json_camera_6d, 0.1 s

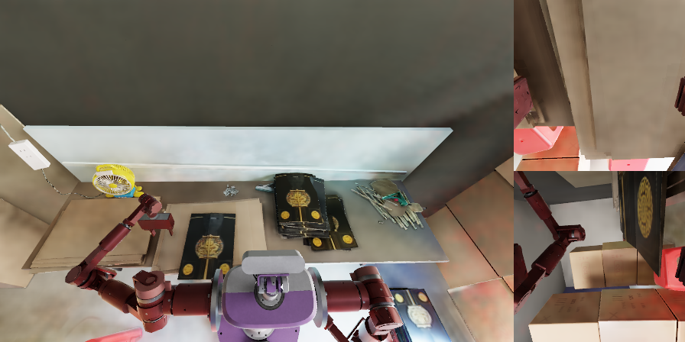R -99 526 1032, -99 -11 -2, -9 70 70, 92. L -537 356 1140, -2 75 66, 100 -1 4, 91. Camera 1224, 3 -63 -78
{"right": {"position": [-0.099, 0.526, 1.032], "rotation": [0.064, -0.702, 0.710, -0.089, 0.704, 0.704], "gripper": 0.092}, "left": {"position": [-0.537, 0.356, 1.140], "rotation": [-0.032, -0.658, 0.752, 0.999, -0.006, 0.038], "gripper": 0.091}}

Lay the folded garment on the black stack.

{"right": {"position": [-0.109, 0.561, 1.042], "rotation": [0.043, -0.753, 0.656, -0.045, 0.655, 0.755], "gripper": 0.092}, "left": {"position": [-0.537, 0.356, 1.140], "rotation": [-0.032, -0.659, 0.752, 0.999, -0.006, 0.038], "gripper": 0.092}}
